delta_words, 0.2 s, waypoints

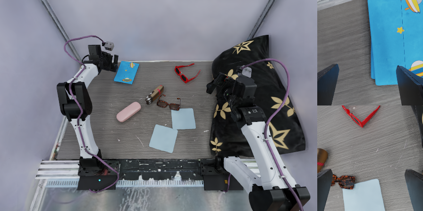R 267 596 432, -2 41 91, 92 35 -14, 89. L -314 728 713, 14 60 79, 96 11 -25, 72. Camera 856, -1 87 50, 100 2 0

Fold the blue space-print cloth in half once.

R right 0 L left 12 up 38 near 17 tipaway 2 open 7
